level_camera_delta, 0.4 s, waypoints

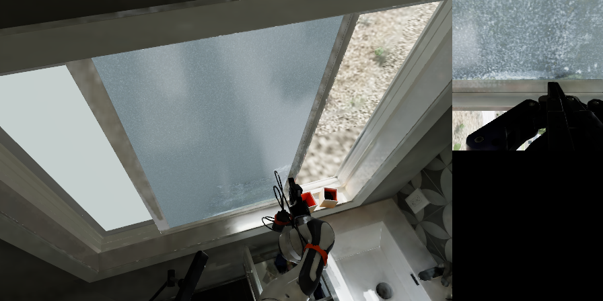R 257 1015 561, -11 1 99, 0 -100 1, 0. Camera 1387, 0 82 57, 100 0 0

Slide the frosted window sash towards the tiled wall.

R518503510498501499500
